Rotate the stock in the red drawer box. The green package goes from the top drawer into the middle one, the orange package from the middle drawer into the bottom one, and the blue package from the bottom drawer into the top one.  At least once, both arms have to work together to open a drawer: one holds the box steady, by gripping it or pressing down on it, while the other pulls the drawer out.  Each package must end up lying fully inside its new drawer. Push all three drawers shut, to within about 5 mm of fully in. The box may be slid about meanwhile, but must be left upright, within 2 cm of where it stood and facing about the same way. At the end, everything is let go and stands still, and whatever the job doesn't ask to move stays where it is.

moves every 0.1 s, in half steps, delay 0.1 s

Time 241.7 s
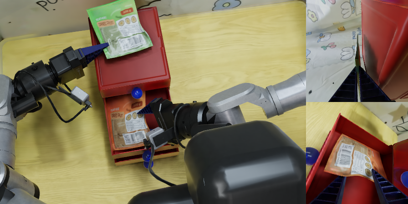C575 R489786313427568506460451577055e600712318 L470754358588505546494600501006e422724264

R504502482521472505474e513504495 L500528490495500503495
R515502479520476511460 L500528492495500505495
R517498479517476514466 L500528490495500505495
R518492486513480515476 L500528490495502505495
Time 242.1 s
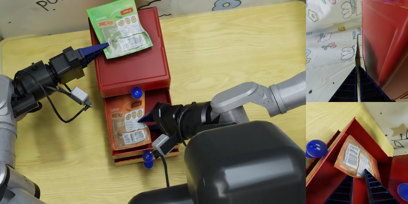C575 R489784311423564502450437559023e602711317 L470754358589505546494600501006e422724264

R516490491513486513480 L500528490495502505495
R515488497513488513483 L500528492495500505495
R513484497513488515485 L500528492495500505495
R520476494518488520487 L500528490495500505495
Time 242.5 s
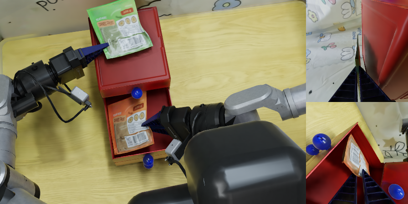C575 R491781309416554498451426545012e610713313 L470754358589505546494600501006e422724265

R527470490521486525490 L500528490495500505495
R520484492511492515492 L500528492495500505495
R508496500502500502493 L500528492495502503495
R502498502500502500493 L500528490495502503495
